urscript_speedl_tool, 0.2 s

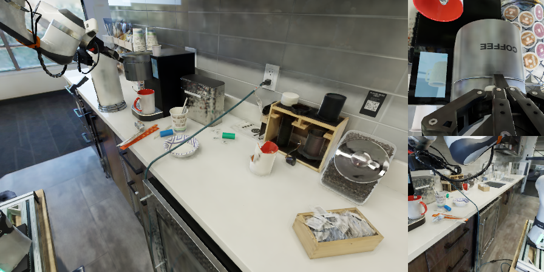R -407 209 1033, 50 60 62, -77 -1 63, 0. Camera 519, 1 53 85, 100 -2 0

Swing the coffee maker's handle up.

speedl(in_tool([-0.048, -0.006, -0.027, 0.00, 0.00, 0.00]), a=5)
rq_move(255)
